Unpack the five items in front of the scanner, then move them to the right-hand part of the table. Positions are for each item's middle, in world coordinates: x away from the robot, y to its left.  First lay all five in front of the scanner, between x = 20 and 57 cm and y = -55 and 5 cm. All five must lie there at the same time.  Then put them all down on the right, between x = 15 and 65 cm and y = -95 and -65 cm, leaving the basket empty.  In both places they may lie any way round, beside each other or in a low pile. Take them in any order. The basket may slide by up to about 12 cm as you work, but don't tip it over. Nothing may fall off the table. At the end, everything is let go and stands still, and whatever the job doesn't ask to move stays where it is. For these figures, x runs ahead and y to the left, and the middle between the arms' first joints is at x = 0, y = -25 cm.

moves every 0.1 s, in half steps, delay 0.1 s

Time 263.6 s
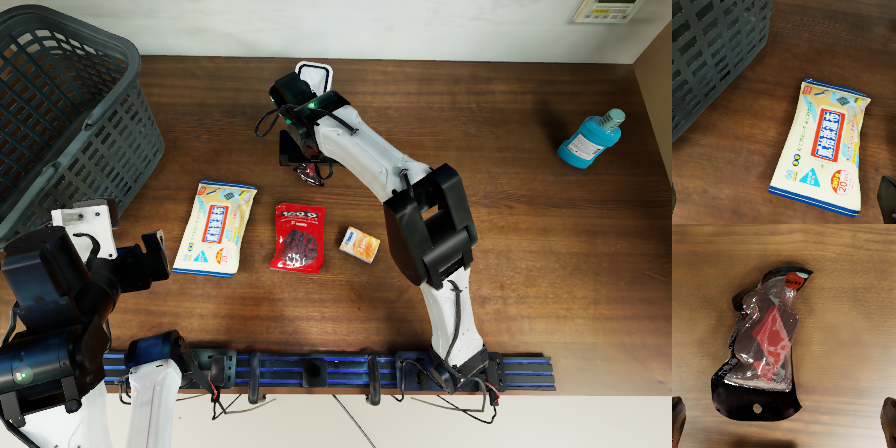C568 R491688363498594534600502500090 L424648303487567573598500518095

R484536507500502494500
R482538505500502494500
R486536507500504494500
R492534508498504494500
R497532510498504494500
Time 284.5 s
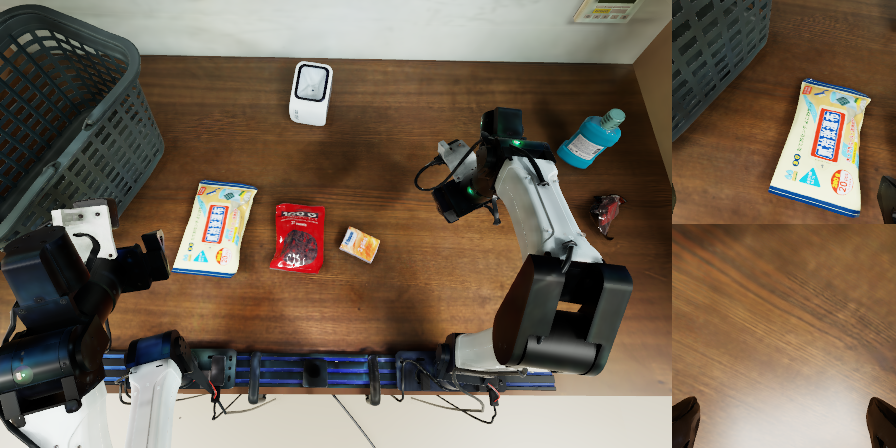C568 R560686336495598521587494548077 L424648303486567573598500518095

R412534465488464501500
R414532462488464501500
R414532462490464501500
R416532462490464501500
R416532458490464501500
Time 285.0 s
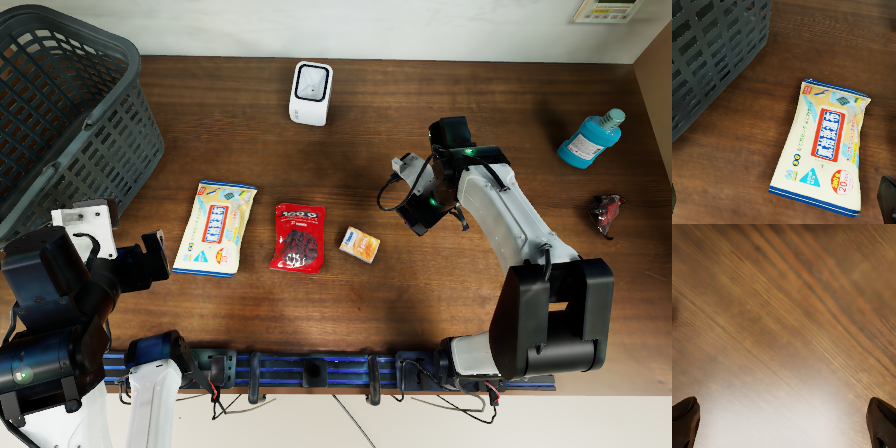C568 R541689331490598516572496569077 L424648303486567573598500518095

R418532456490464503500
R424532456490466503500
R446528463490476501500
R454526464490478501500
R460528466490480499500
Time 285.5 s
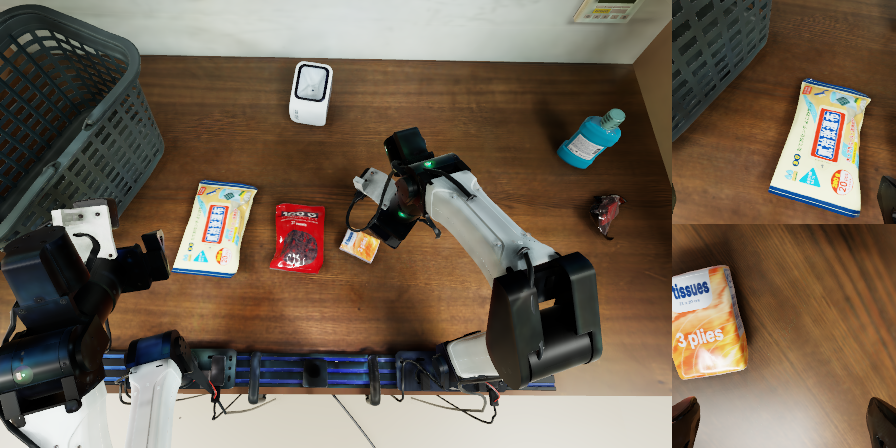C568 R528690327486598514559497581077 L424648303486567573598500518095

R460530466490480499500
R466530468488482499500
R472530469488486499500
R476532471488486499500
R478532471488488499500
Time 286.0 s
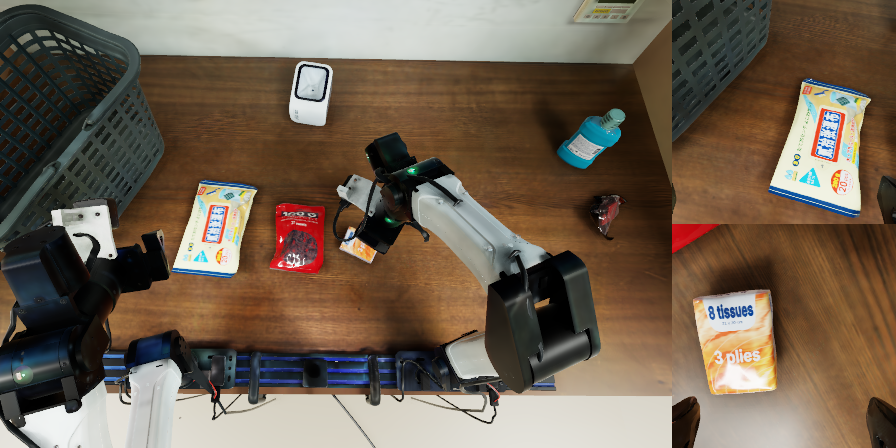C568 R521690325484598513551497586077 L424648303486567573598500518095

R480534471488488497500
R480534469488488497500
R482534471486488497500
R491534472486490495500
R495534476486492495500
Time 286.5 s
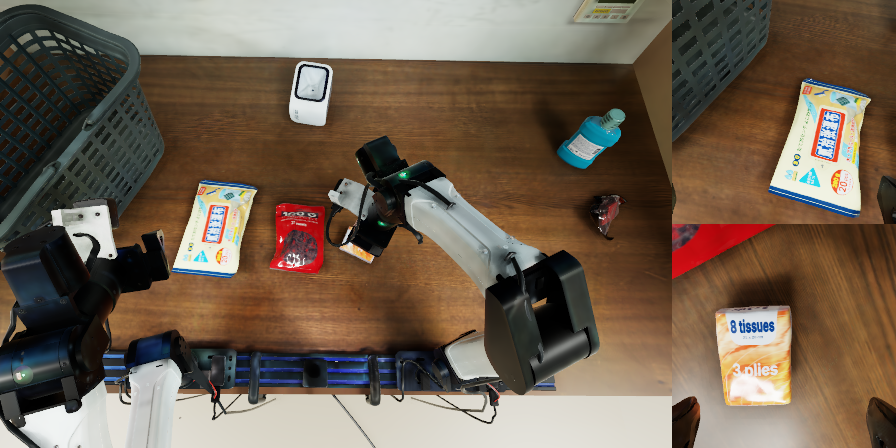C568 R518691324483598513547497588077 L424648303486567573598500518095

R497534478488494495500
R497534478488494495500
R497532478488494495500
R499528480490496497500
R499516488494498498500
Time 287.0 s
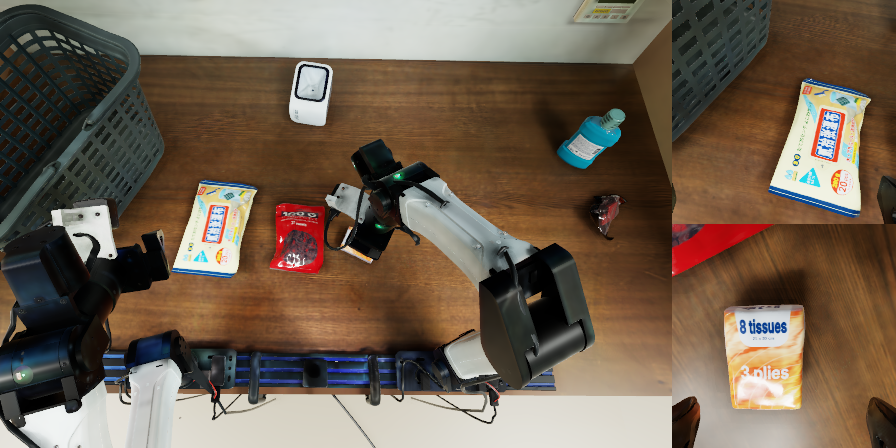C568 R517693322484598509545499589077 L424648303486567573598500518095

R500508494
hold
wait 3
R496520500
R492534500
R494542494
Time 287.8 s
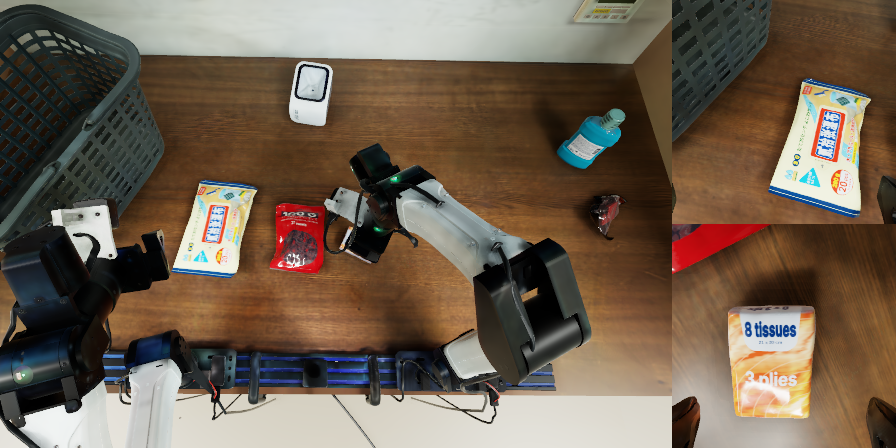C568 R517696321484598508544500590077 L424648303486567573598500518095

R498528494
R498522496
R496520500
R496520500
R498520498
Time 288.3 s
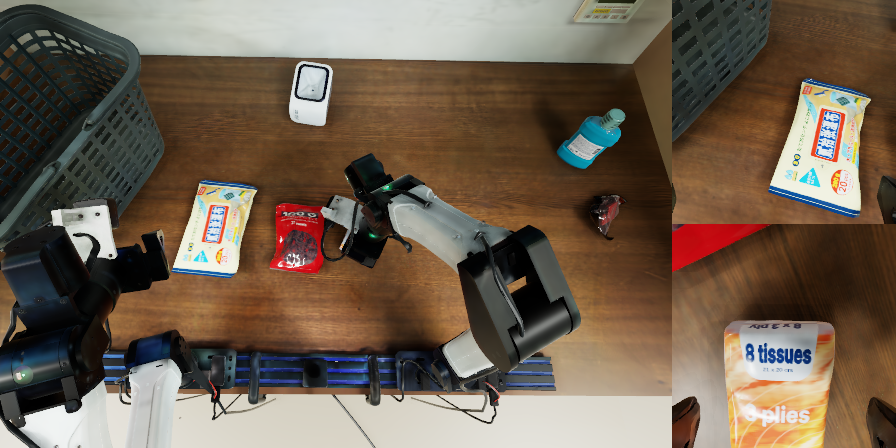C568 R515703321484598507543500590077 L424648303486567573598500518095

R498516500
R500516498
R500516500
R500514500
R500508500
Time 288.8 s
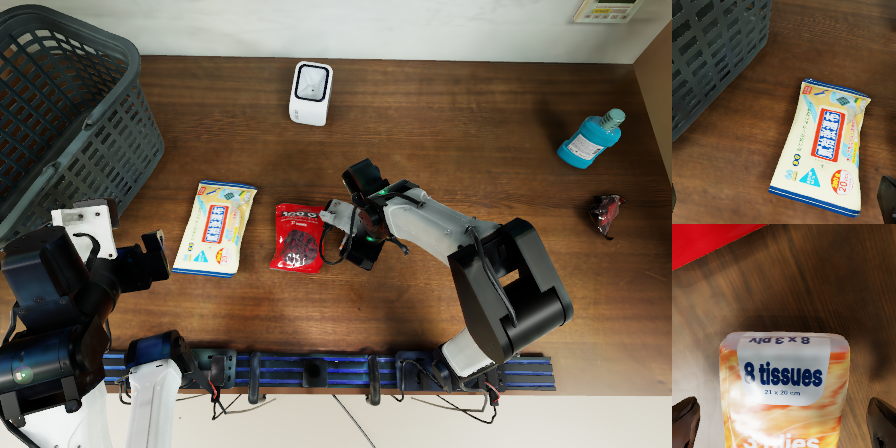C568 R514707321484598507543500590077 L424648303486567573598500518095

hold
hold
hold
R502500502500504500460
R502500502500502500460
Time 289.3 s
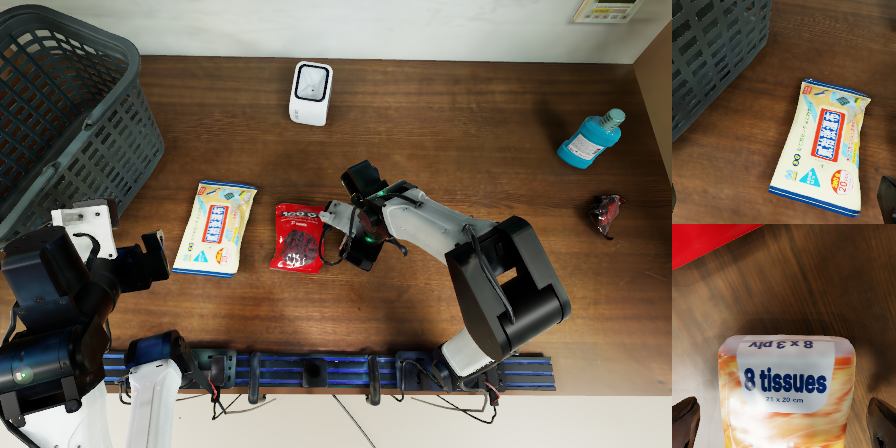C568 R514707320484599507544501590066 L424648303486567573598500518095

R502500502500502500460
R502500500500500500460
R502500500500500500460
R502500500500500500460
hold
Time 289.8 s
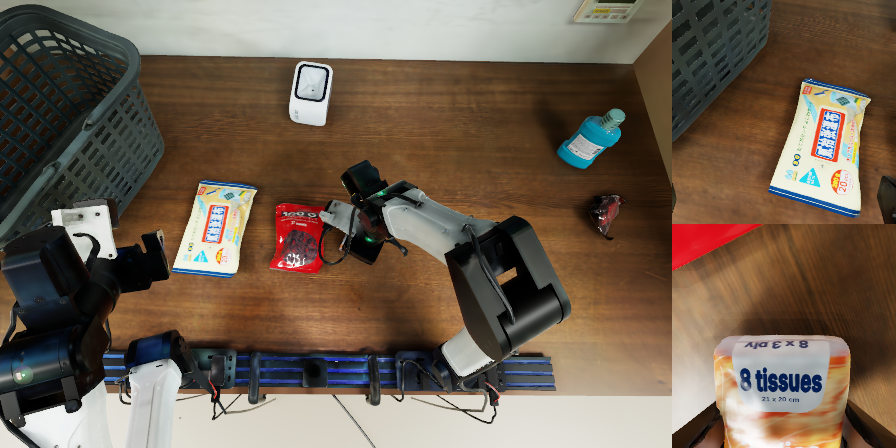C568 R514707320484599507544501590048 L424648303486567573598500518095

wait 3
R504472502498504500490
R506446502498508502490
R527434511498518504490
R542424534507526510490
R556426543509532512490
R564440535506528508490
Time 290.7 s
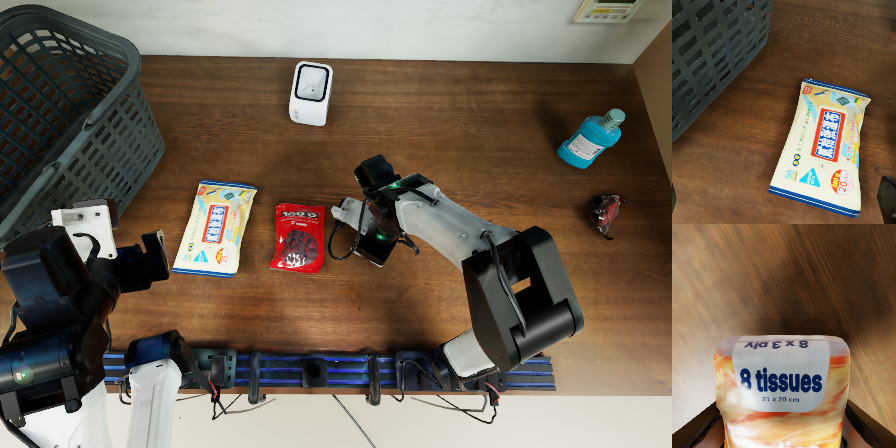C568 R523701319487599502555506583048 L424648303486567573598500518095

R568450530506526506490
R572456528506522506490
R550460527508514506490
R551462525510512503490
R559464523508512504490
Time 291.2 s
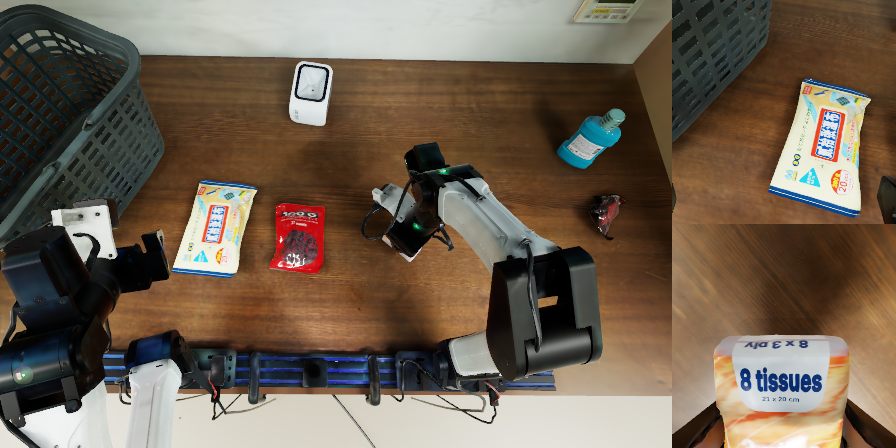C568 R537698320487599502569508572048 L424648303486567573598500518095

R577462522508518502490
R555464521510510501490
R555464523512510501490
R565462521510512499490
R581462518510516497490
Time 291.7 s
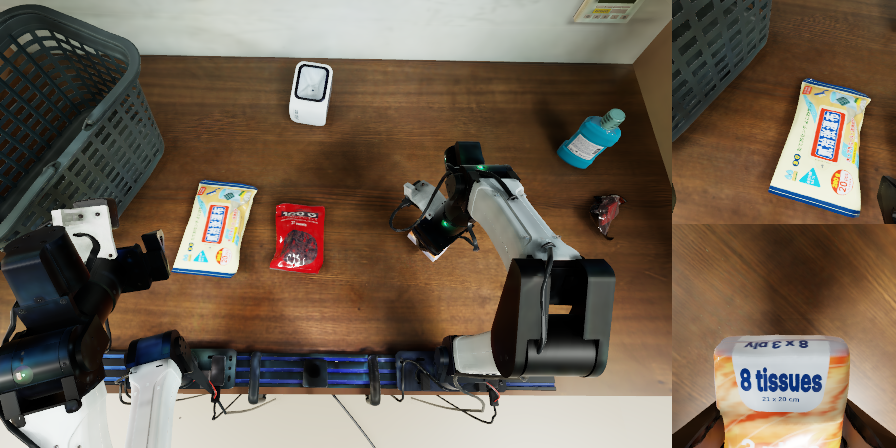C568 R551696320487599502578509562048 L424648303486567573598500518095

R561464519510510497490
R563466517510510497490
R573466512510512495490
R589466511510516495490
R567470510510510495490
